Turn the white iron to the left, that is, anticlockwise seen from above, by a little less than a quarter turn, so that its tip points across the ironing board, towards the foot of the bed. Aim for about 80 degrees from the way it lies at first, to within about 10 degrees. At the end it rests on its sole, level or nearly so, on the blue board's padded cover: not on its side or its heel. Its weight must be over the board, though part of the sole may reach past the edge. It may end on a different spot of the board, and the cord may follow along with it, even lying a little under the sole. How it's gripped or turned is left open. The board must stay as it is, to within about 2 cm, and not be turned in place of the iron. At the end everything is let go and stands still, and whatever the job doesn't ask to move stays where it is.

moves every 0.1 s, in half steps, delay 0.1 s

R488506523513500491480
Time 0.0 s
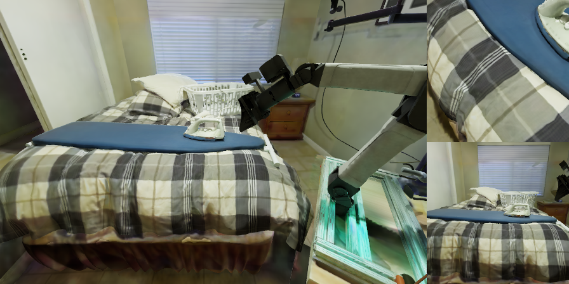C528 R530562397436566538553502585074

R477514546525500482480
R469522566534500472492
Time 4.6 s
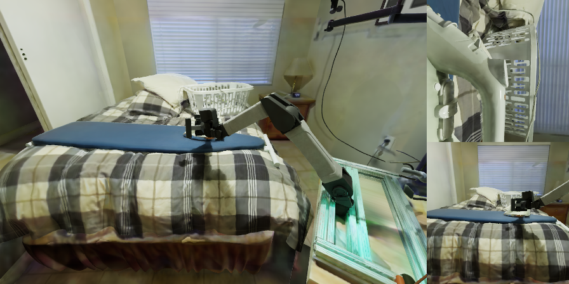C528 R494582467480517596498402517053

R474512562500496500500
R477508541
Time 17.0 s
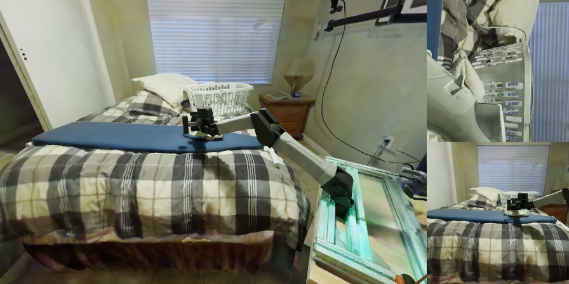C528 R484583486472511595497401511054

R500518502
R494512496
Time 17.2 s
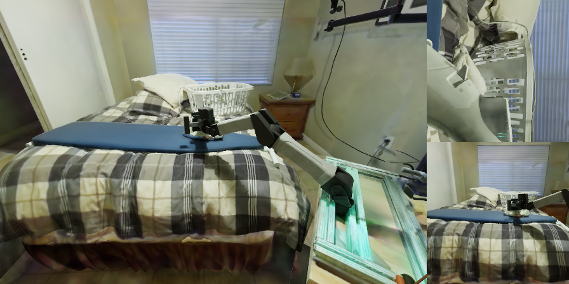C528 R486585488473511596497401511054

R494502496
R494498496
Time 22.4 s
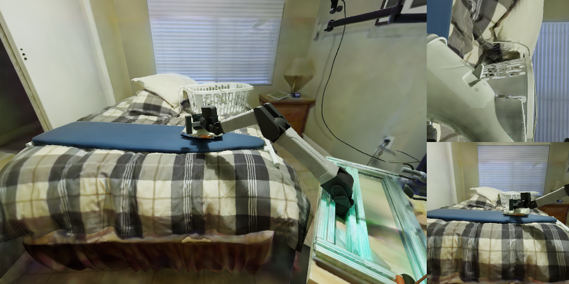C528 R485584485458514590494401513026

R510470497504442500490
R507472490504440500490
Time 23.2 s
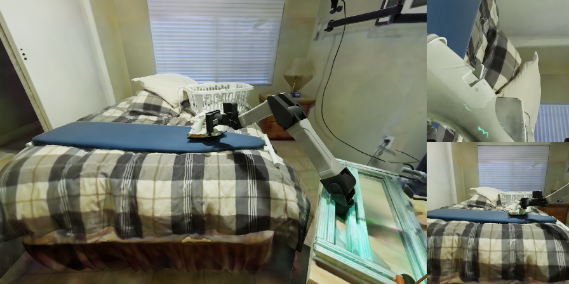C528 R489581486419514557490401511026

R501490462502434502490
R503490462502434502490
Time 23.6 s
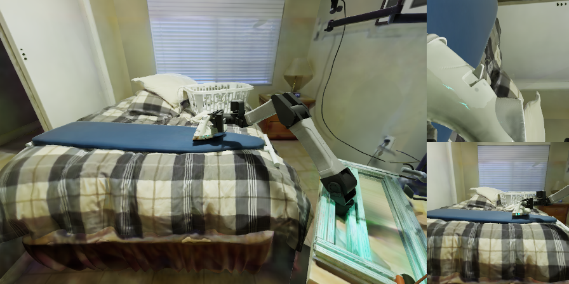C528 R491582483407515533488401511026

R498486470508430507490
R498514470504430504490
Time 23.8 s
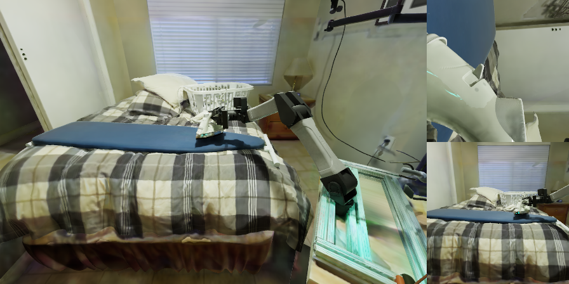C528 R491573482402511516490401505026

R502560470496436498490
R502596470492440495490
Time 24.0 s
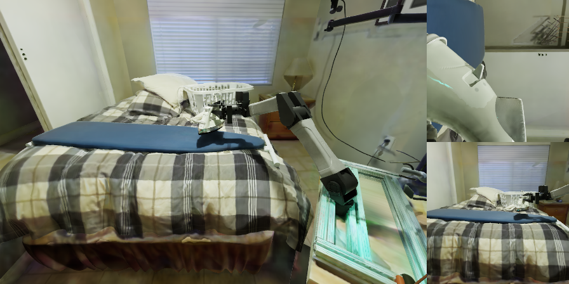C528 R492568482400509503491400501026

R502612474490456495490
R502606478492470499490
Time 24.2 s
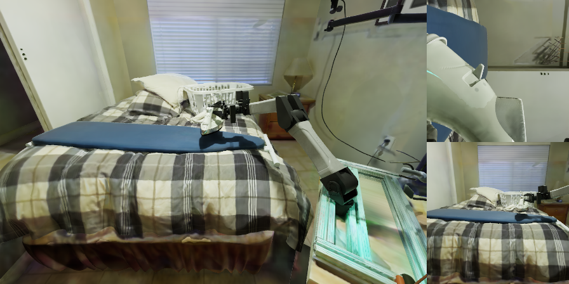C528 R492571481401510495489401501026

R503590482492478499490
R503576486492482499490
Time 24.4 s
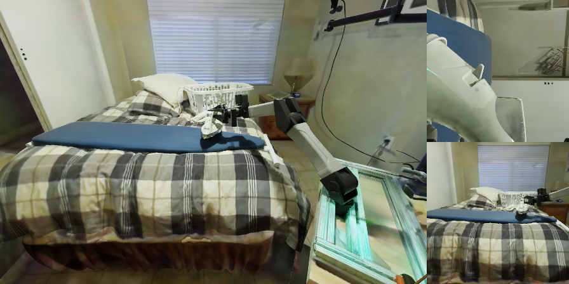C528 R492576480401510490490401500026

R505576486490484499490
R507584490488486497490
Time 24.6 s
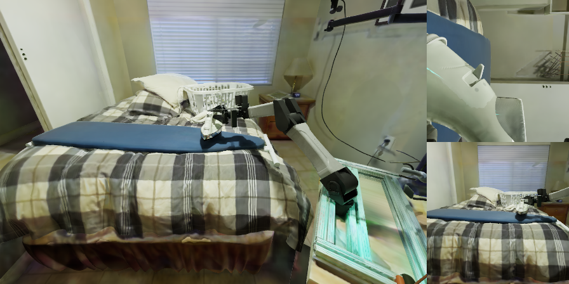C528 R491576480401510489490400499026

R507590492486488497490
R507598490486488495490
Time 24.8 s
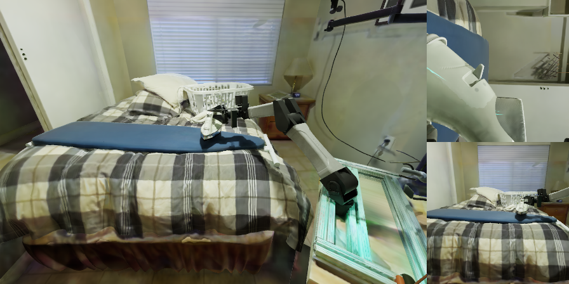C528 R491576480401509489491400498026

R507596492484490495490
R507594490484490495490
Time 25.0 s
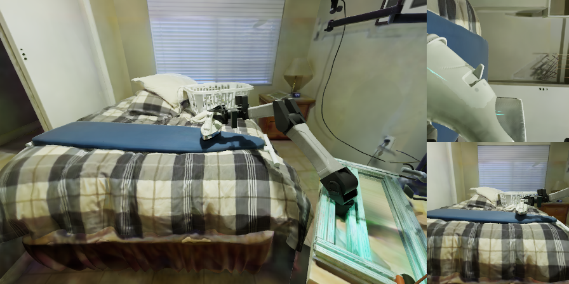C528 R491576480401509488491400497026

R509594491484490495490
R509596491482490493490
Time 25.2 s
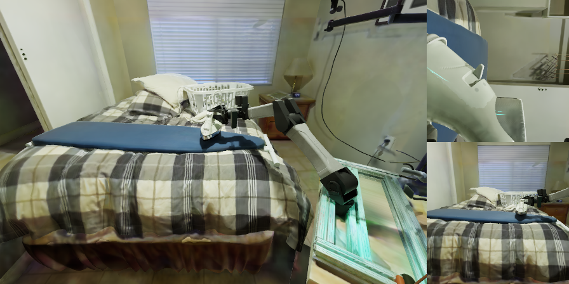C528 R491575480401508489492400495026

R509600491480490493490
R509600491480490493490
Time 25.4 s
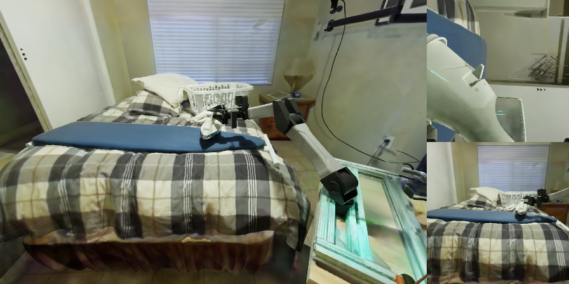C528 R491576480401508488492400496026

R509594493480490493490
R508574495484494493490
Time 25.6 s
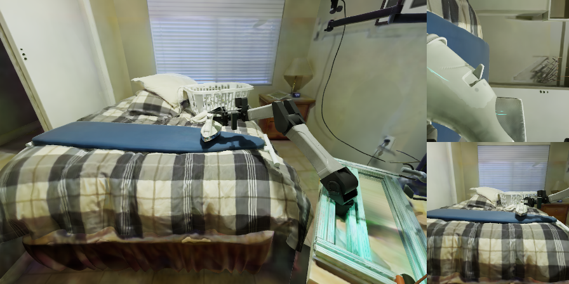C528 R491580479401509486491400498026

R506542496490496495490
R502512498
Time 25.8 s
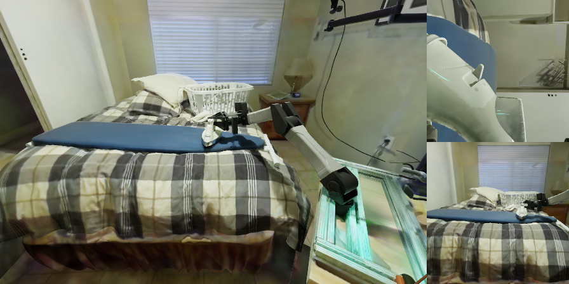C528 R492586478402510484490400501026

R502512500494500498490
R502512500492500497490
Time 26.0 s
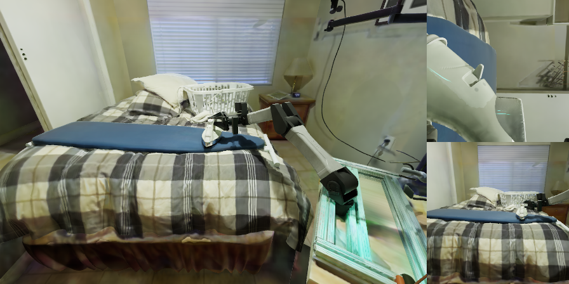C528 R492586478402510483490400500026

R502512500492500497490
R502510500492500497490
R500510500494500498490
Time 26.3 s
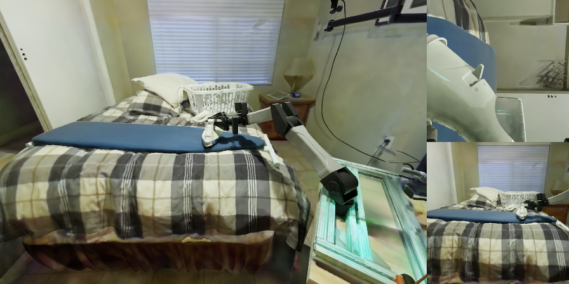C528 R492586478402510483490400500026

R500510500494502500490
R500508502494502500490
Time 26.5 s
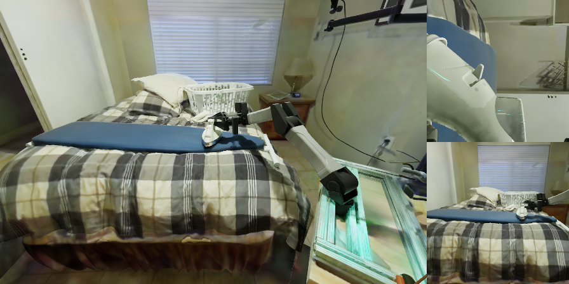C528 R492586478402510483490400500026

R500510500494502498490
R500510500
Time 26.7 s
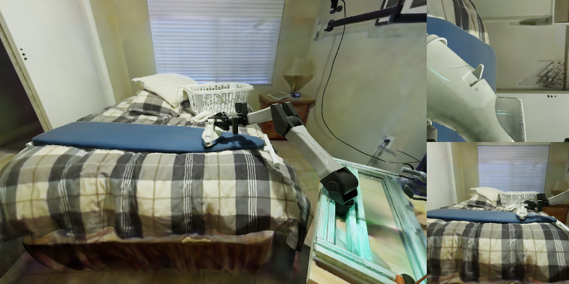C528 R492586478402509483490400501026

R500508500
R500508500
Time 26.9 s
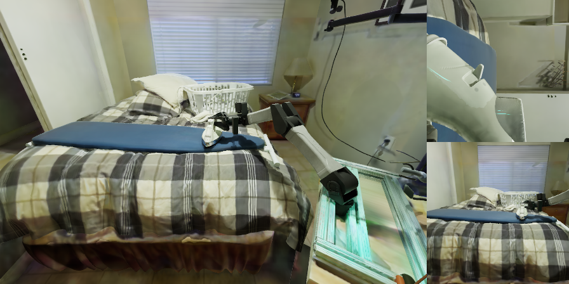C528 R492586478402509483490400501026

R500508500
R500508500
R500508500
R500506500
R500506500
R500506500
R500506500
R500506500
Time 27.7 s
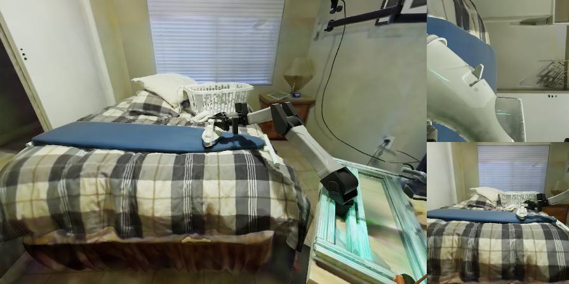C528 R492586478402510483490400501026

R500504502
R500504502
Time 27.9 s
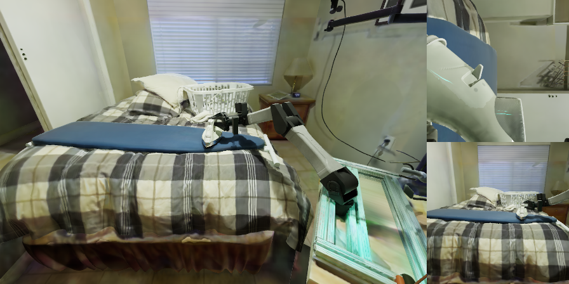C528 R492586478402510483490401501026

hold
hold
